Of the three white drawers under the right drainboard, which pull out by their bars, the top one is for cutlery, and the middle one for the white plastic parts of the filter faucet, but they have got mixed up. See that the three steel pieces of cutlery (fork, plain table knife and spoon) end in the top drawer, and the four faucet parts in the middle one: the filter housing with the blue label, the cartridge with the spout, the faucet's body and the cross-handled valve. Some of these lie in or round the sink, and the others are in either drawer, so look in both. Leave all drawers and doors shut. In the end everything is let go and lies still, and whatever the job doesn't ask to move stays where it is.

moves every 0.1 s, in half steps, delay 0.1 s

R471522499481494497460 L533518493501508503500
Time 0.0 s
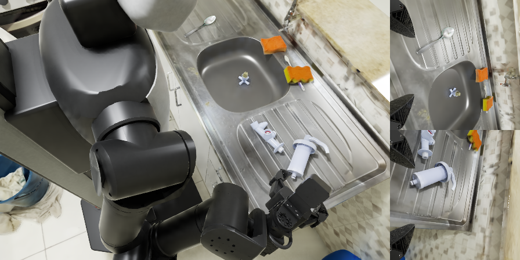C562 R580670298563559550564498423093e465660260 L475673468580560504505500400092e390652392

R442546499464486495460 L567536485500514504500
R402572501453480495460 L604554474499522506467
R384586498446478494462e377392412 L621564469500524509467e523502580
R368592498450478496475e381366413 L628566459502528510472e533502587
R362588495454480496485 L624566454501528512487
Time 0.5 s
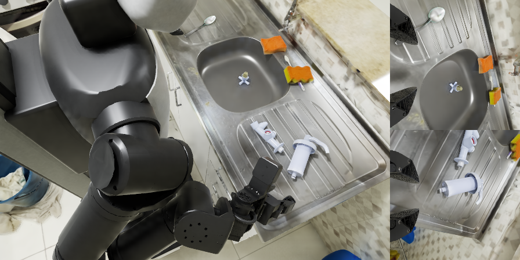C562 R563683296564569534570465438040e445645248 L496685464576564494491501400067e395653404

R361592494459482496495 L624564453502528513500
R364596496464480495500 L625562451504528514500
R377612498469480495500e486424463 L625560446503528515500
R391624501471480496500e511472470 L625558444504528518500
R418632513475476496500 L622552440508530520500
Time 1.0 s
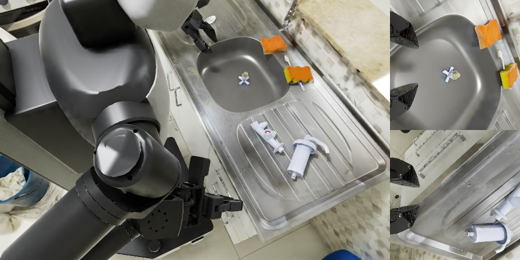C562 R534706294568571519573440466030e430620238 L527701452564574479468501405060e415654424

R441638521479476493500 L621550437509532521500
R466638523480476492500 L615542436511530522500
R474640527481476492500 L608536437510528523500
R490638531484476492500 L579522449507522517500
R494638533483474493500e564588534 L553512467507516513500
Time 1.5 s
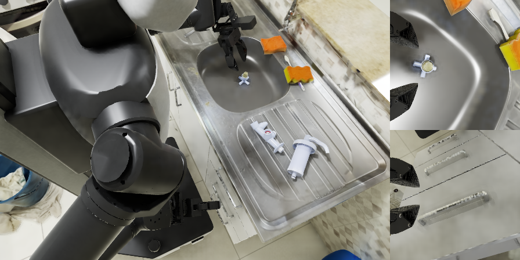C562 R522740299569570520572431494030e438634241 L555712437543586472445500416060e447651434

R505636534483474493500e573588541 L525506486503508506500
R512636538485472494500 L511500492
R516626538484474496500
R520618535484474496500
R516584529490480497500
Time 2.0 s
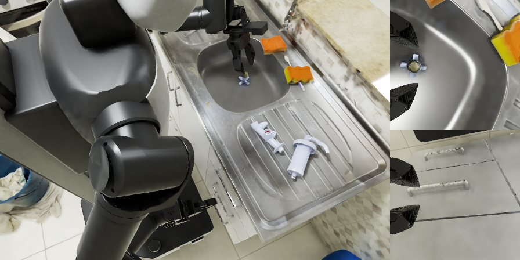C562 R523774307567570526567429520030e455653252 L560713434538588472441500419060e456649434

R514556516492488498500
R506528510496494500500
R501508507e515506501
Re509500496
hold
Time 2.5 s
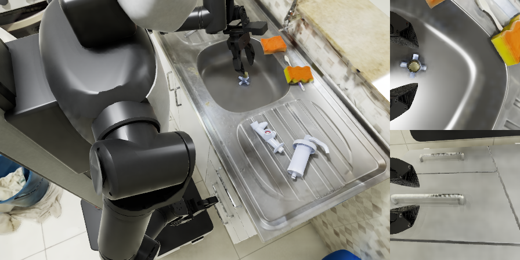C562 R525784310565571528565429529030e464660261 L560713434538588472441499419060e456649434

hold
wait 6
R519520508 L500520500
R536540517 L500542500
R543544518 L496556500
R537540515 L494558499
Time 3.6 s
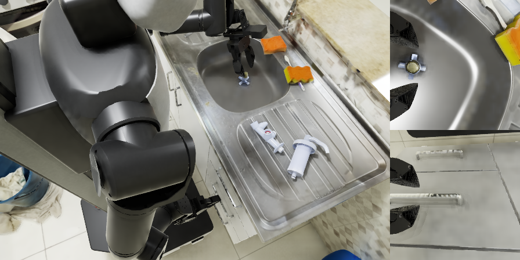C562 R530789312565570529564429529030e468663266 L561718434538588472440500420060e457650433

R520522506500500500470 L496546500
R507508499500500500470 L495538502
R497504494499502502480 L496520503500498500460
R502500496500502500492 L496508503502498501460
R502500496500502500492e510500494 L499502502500498500460
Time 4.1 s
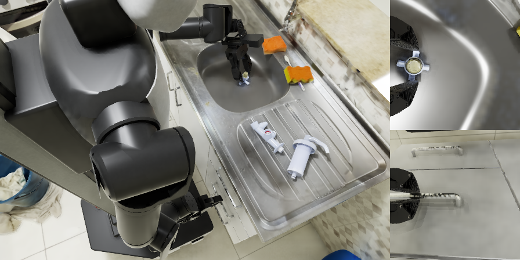C562 R533793314565571529564429529009e474665272 L560727434538588472441499419042e457651430

R502500496500502500492e510500494 L500500500500500500467
L499502502500500500473
L499502502500500500473
L499500502500500500473
hold
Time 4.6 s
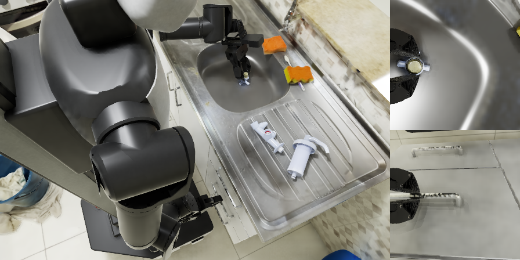C562 R533793314565570529564429529009e475665272 L560727434538588472441499419028e457651430

hold
hold
hold
R483500489 L499472497
R465500481 L499444493502502501490
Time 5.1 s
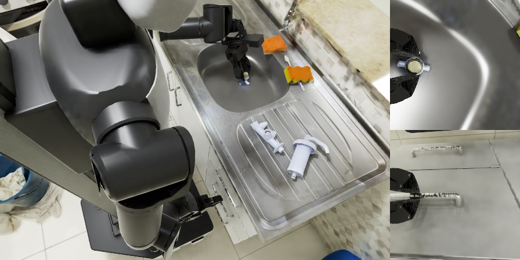C562 R533793314565571529565429528009e474665271 L559726434538588472441499419028e457651430

R434500467496500503492 L501432455504516500490
R415500460495500506492 L497434419504526500490
R405500457496498507492 L491436389504532502490
R405502457496498507492 L485434382505534503490
R406502455496498507492 L482434375504534500490
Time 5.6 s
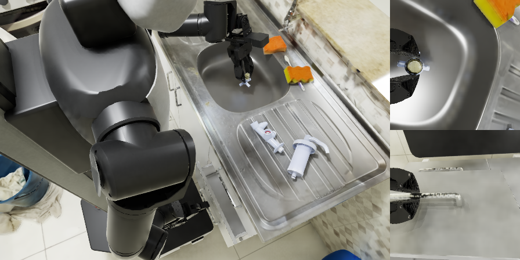C562 R516793306562574527568432529009e466662265 L557711418530590468428499431028e457650432

R403502456495498509492e471482469 L478436375503530499490
R400502454495498509492e475482471 L471442374501526498490
R400502454495498509491 L471444371499524497490
R400502454495498509491 L463456368496522498490
R400502454494500511491 L462464367495518497490
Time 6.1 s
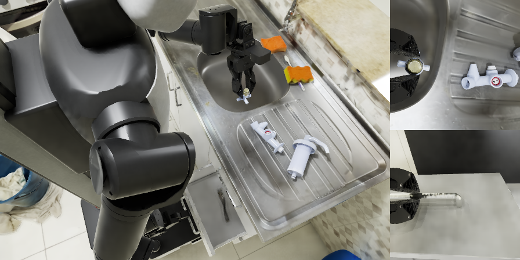C562 R494793297557578525571437532009e459658259 L550697387522590463414500449028e461649431

R400502454494500511491 L458478369495514497490
R400502454495500509491 L459488372495512497490
R420502463496500507491 L465508403496510498490
R438502472495500506491 L474522430496506498490
R467502485 L485534465
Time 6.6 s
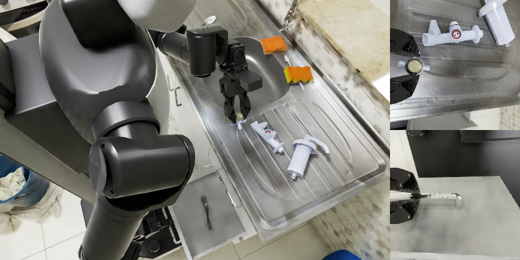C562 R474793288553582523575442533009e453655258 L541694359520589458410501457028e465652423

R482502491 L491538482
R488502493e507502495 L497524496e481516481
R488502493e507502495 L496508498e491510486
R488502493 L498500495
R488502493
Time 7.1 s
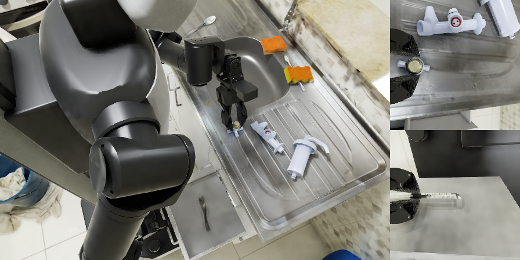C562 R473793287553582522575443533009e453655258 L539700356520588458410500457028e461656418

R488502493
R489502494
R489502494
R489502494
R489502494
R489502494
R489502494
R489502494
R489502494
R496502495499500502514 L500500500500502500514
R502500496498500499511 L500500500500502500514
R488478485499498502509 L501466503500500500512
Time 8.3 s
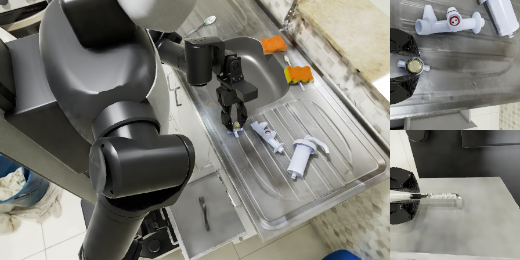C562 R472793286552582522575443534014e453654256 L539700356520588457409500458032e462656419

R474454482504498505500 L501434503500500500505
R484432458510494507500 L506428510502504496500
R507422443515490510500 L504444522504508497500
R534408452511492510518 L505480564511520497500
R541396478505498512518 L508510597514530494500
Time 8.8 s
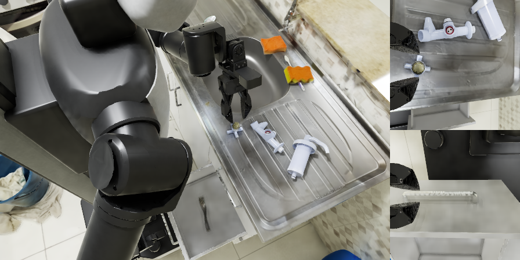C562 R472779275546584527577446535022e454642237 L539688359518589458407501463040e467650425

R557404533504504514513 L506526630519530494520
R575420555501508514505 L500528642521530495520
R593460581501512514500 L495524647520532497515
R598500581496512516500 L492520647520532497505e456440574
R597546578494512515500 L491514649522530496500e458436566
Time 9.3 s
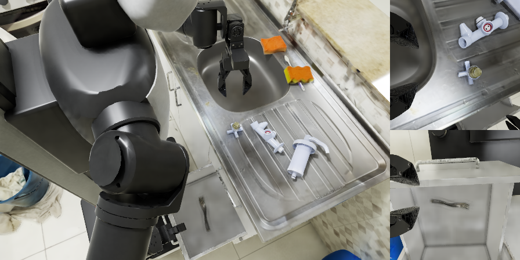C562 R490764281536591522585459532037e464632224 L539693390510594467401509495059e456641442

R587578575496514516500 L487510649522532496500
R563604560492512520500 L480510645520532497500
R553614555490510519500 L479506647520530497500
R542610549490510519500 L475504645520530497500
R538602545490510519500 L472502643519530494500
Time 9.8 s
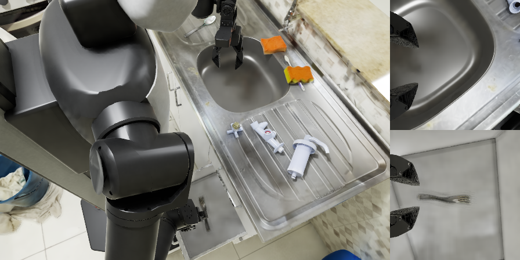C562 R508787293521597510594477525037e473653243 L535696425506598482405511528059e446627455

R530574534493506514500 L466500642519528494500
R523548526495502509500 L461498642520528497500
R508524515 L459494641520528497500
R501506514 L457492638519528494500e482478509
R496500512 L453488636518528496500e485482508
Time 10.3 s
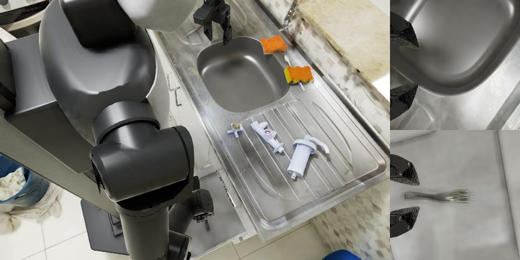C562 R513801298512599503597487521037e481662260 L526696460508600497418508556059e440617460

R497500510 L451486632518528496500
R497500510 L454482625515526497500
R496500512 L456478614514522499500
R499498506 L471480582511514497500
R500498504 L479484552505510498500
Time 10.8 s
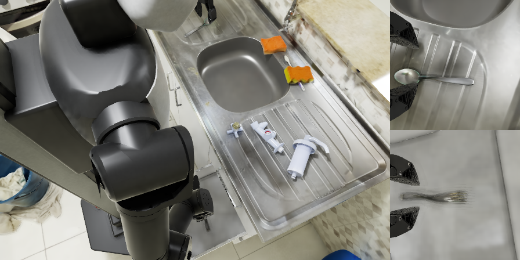C562 R513801299512599504597487522037e481662260 L514693491512599509434501575059e439611462

L490492524503506499500
L499494506
hold
hold
hold
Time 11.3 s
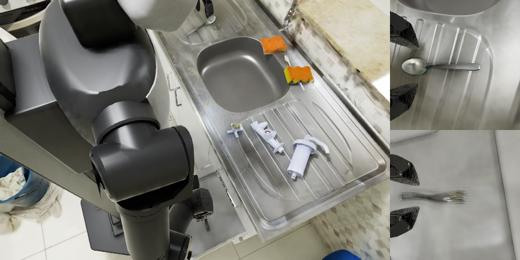C562 R513801299512599504597487522037e482663262 L513691495513599511437500578059e439610462

hold
R504522500
R508542502
R509550500497502501500
R510552498
R508544497
R507534495
